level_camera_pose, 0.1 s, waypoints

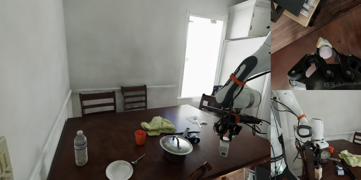R 541 434 702, 1 100 -2, -99 1 13, 44. Camera 581, 1 22 98, 100 -3 0
R635609426501600498401501513044

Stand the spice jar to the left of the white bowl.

R634605425500600500401500514004
